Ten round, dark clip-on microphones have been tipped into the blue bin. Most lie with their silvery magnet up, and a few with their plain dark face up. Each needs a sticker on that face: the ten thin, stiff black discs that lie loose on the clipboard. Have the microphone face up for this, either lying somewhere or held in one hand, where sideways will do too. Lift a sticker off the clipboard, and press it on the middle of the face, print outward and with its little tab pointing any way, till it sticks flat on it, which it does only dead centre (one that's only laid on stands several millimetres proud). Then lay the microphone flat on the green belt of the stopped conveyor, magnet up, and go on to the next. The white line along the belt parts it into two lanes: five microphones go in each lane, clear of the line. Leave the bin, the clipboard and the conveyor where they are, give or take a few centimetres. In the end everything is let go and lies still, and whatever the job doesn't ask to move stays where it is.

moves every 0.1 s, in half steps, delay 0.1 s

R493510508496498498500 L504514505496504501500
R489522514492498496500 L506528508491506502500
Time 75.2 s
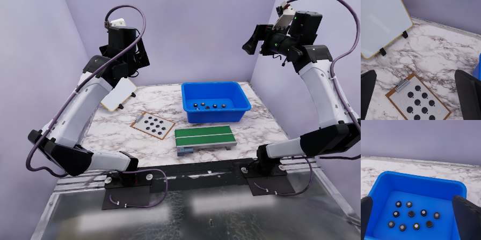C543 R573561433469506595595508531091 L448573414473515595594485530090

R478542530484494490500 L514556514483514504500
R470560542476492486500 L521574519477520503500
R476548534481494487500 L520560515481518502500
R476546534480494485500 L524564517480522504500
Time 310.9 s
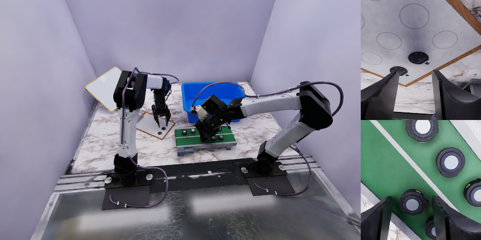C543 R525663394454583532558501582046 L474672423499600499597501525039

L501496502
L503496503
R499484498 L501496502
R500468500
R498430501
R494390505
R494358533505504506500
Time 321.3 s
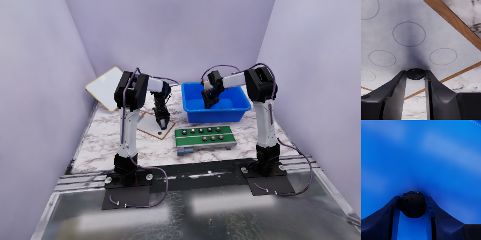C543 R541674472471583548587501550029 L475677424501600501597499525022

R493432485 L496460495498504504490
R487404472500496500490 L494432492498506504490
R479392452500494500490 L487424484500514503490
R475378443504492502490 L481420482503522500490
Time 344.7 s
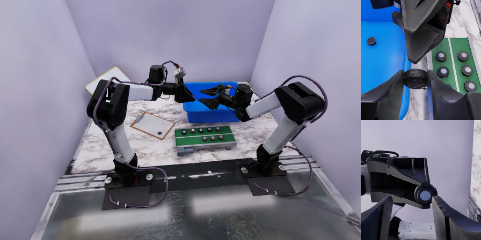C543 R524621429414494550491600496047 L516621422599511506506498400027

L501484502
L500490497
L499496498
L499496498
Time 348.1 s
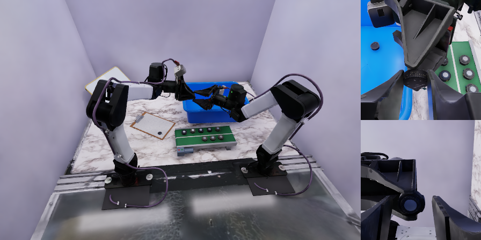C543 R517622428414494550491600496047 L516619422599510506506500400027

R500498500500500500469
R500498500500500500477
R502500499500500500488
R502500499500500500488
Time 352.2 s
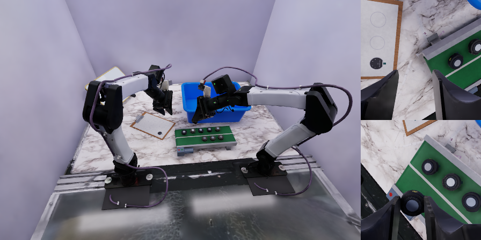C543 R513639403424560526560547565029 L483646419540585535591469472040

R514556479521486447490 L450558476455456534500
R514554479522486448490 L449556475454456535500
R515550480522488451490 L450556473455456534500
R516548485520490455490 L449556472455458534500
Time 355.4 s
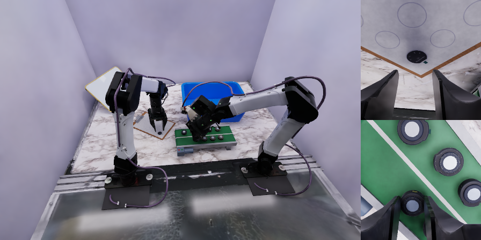C543 R514662394454583532557501582029 L470671415499600500597501524040

hold
R499498498500500500519
R500498500500500500519
R500498500500500500517
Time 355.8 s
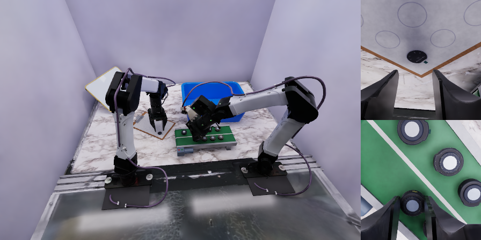C543 R514662394454583532557501582037 L470671415499600500597501524040

hold
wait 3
R500484500
R500468500
R500432500
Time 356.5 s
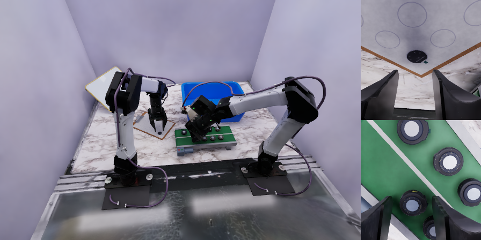C543 R515662393455584531557500582046 L470671415499600500597501524040

R497396503
R507366518504504505500
R525356531503506503500
R554378557499510498500
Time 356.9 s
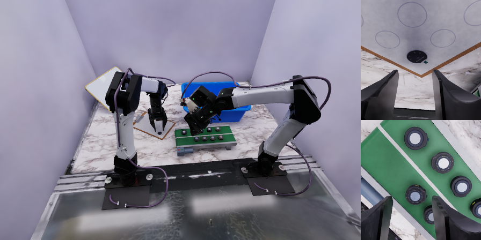C543 R512648395452582533558501582046 L470671415499600500597501524040

R577404579498514494500
R584442579495510491500
R576466565495504491500
R561476556495500494500
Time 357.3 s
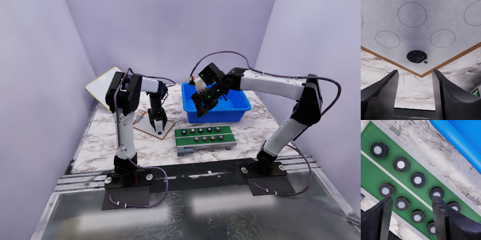C543 R522633410457581540568500573046 L470671415499600500597501524040

R536482535496494498500
R532484543497496500500
R532492549497496500500
R542492564497498500500
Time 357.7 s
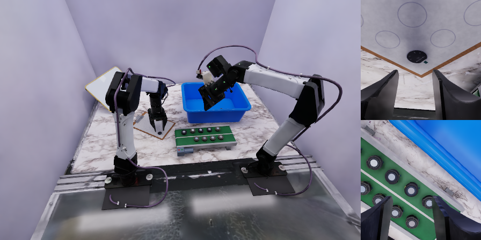C543 R531631419460582541571500570046 L470671415499600500597501524040

R532494552
R529494551498496501500
R527496553498496501500
R534496568498498501500
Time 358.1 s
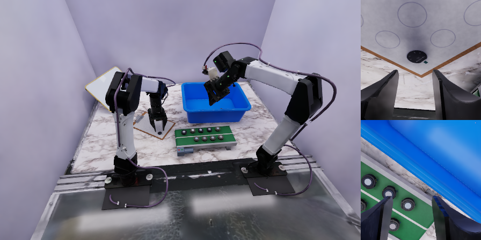C543 R538631427463583542575500566046 L470671415499600500597501524040

R530496556
R528500554500498503500
R527504553500496503500
R534506568501500504500
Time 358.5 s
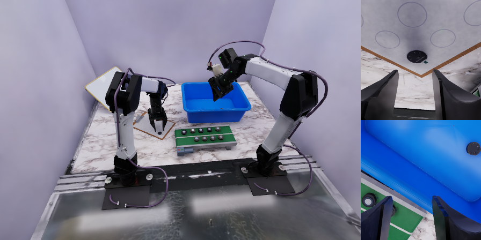C543 R545632437465583543578500563046 L470671415499600500597501524040

R527504558
R525512560501500504500
R520516563504498505500
R526520577505500506500
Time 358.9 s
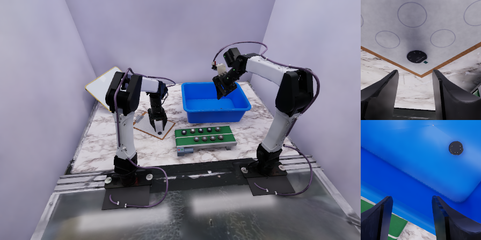C543 R552635446468585543581500559046 L470671415499600500597501524040

R519516565505500506500
R518526560507500505500
R513534557508500507500
R516548564508502507500
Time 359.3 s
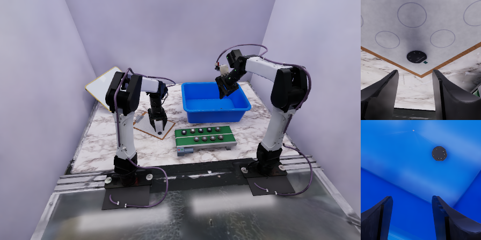C543 R557640454471584545584500555046 L470671415499600500597501524040

R513546551505500506500
R515564544503500503500
R511570540504500505500
R507568538504500505500
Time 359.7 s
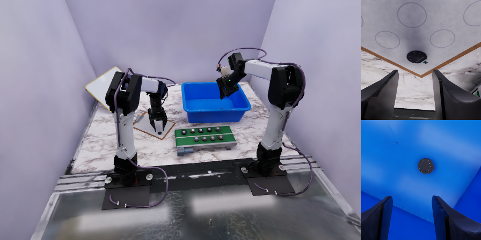C543 R561646460472584547586500551046 L470671415499600500597501524040

R509570536
R506564533504500505500
R501546527504498505500
R498542520504496505500
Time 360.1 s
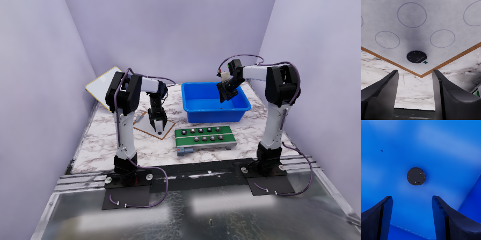C543 R563656464474584547588500548046 L470671415499600500597501524040

R497536515504496505500
R496538511504496505500
R496538508501496504500
R496534508501496504500
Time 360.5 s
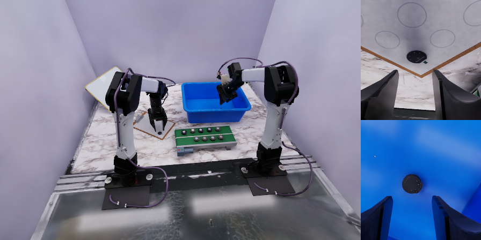C543 R563661466474583549588500548046 L470671415499600500597501524040

R495532507501494504500
R495532504501494504500
R496532501501494504500
R496530501501494504500
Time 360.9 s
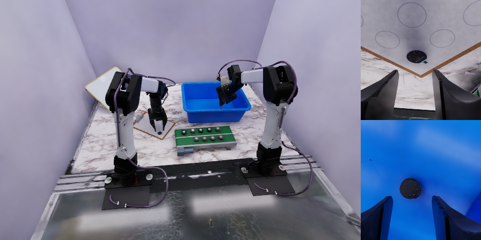C543 R564664466474583549588500548046 L470671415499600500597501524040

R496524501500494503500
R495518504500494503500
R495514504500494503500
R494512502500494503500
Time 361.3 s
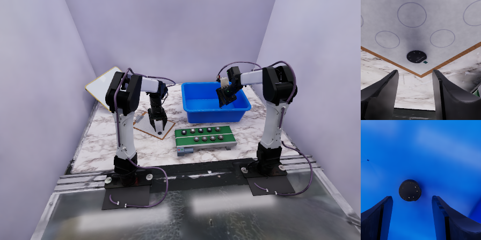C543 R564666466474583549588500548046 L470671415499600500597501524040

R494510502501494504500
R494510502501494504500
R496510501500496503500
R499510498
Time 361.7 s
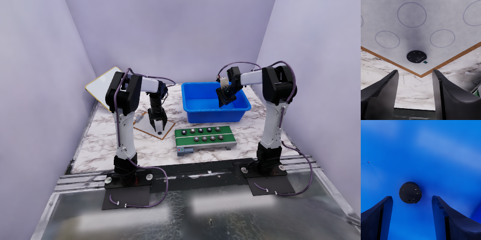C543 R563666467472582549587500549046 L470671415499600500597501524040

R499508498
R500502497
hold
hold
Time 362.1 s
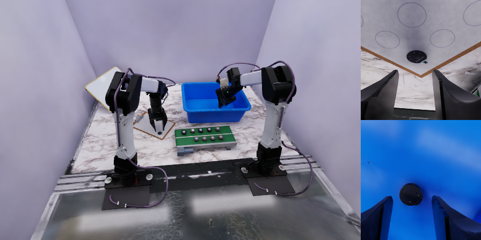C543 R563667466471583549587501550046 L470671415499600500597501524040

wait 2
R499504498 L500504500500496500500
R497510500 L500508500499492498500
R494518499 L499514498499488498500
R494522502 L500518497497486500500
R494524502 L498526494498486501500
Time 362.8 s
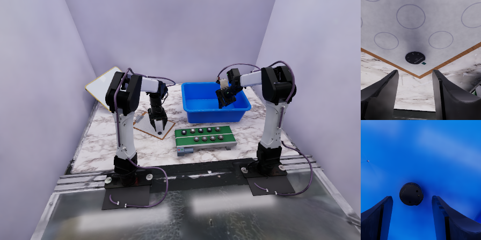C543 R563668466471583548587501550046 L471671415499600501596500526040

R494524502 L497534490496488501500
R496520501 L494538487494490502500
R495516504 L494538487494492502500
R495514504 L496538488494494502500
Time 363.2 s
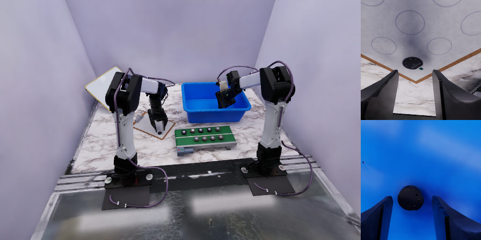C543 R563672466471583548587501550046 L471673416500600503595499530040

R494512502 L494536487494496502500
R496512501 L494538487491496502500
R496512501 L493538485491496502500
R496510501 L493536485490496503500
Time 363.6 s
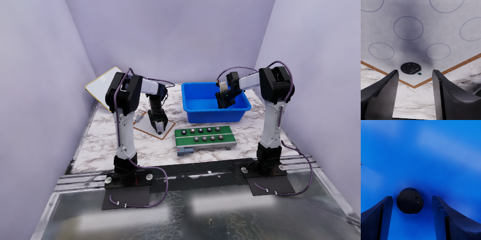C543 R563673466471582549587501550046 L471674417500600504595498531040

R496508501 L492536481490496503500
R494506499 L492534481488496504500
R494504499 L492532481488498504500
R497504500 L492532481488498504500
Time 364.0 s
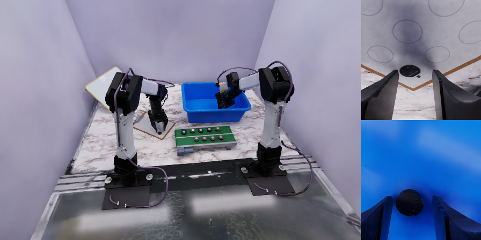C543 R563674466471582549587501550046 L471675417501600505595498531040

L492532481488498504500
L493528482490498503500
L494518487493498501500
R500500500 L500500500500500500500
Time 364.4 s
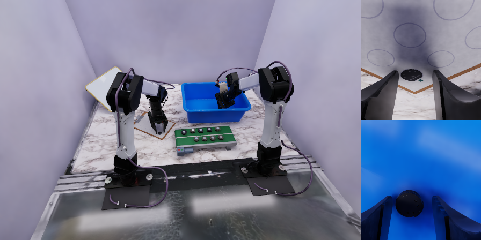C543 R563674466471583549587501550046 L471677416500600502595499532040

hold
hold
hold
hold
hold
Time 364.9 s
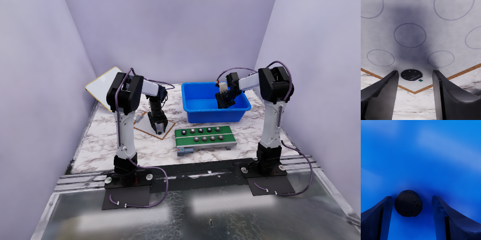C543 R563674466472583549587501549046 L471677416500600502595499532040

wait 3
R499490498 L500488500
R499480498 L500476500
R499458498 L500450500
R499438498 L498426501
R497430503 L499432498498498501500
R496424508504498502500 L497448493498498501500
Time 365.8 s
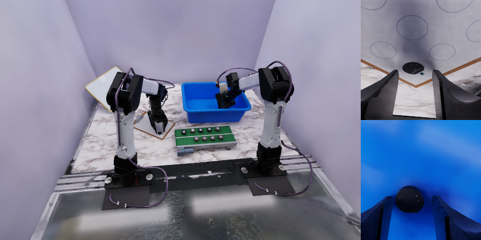C543 R563674465473584546587502549046 L471674416500600500595500532040

R496432508507498502500 L494464487
R497448505507498502500 L494478489
R497460505507498502500 L496486495
R496466508507498502500 L499492498
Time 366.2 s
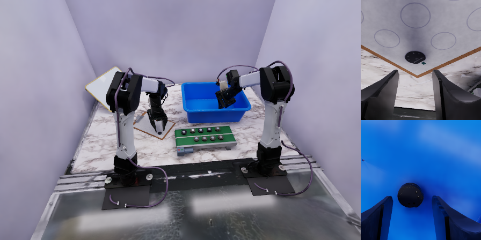C543 R563671465473585546587502549046 L471672415499600498595502532040

R496470508507498502500 L499496498
R496468508507498502500 L499494498
R496468508507498502500 L498492501
R496468508507498502500 L500490503
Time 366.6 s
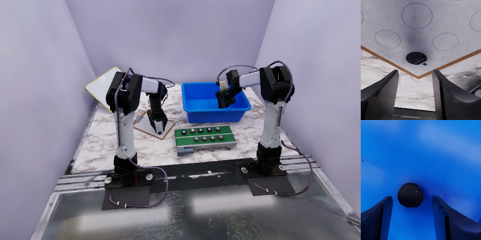C543 R563671465473585546587502549046 L470672414499600497595502532040

R496468508507498502500 L500490503
R496468508507498502500 L500488503
R496470508507498502500 L498488501
R496470508507498502500 L500488500
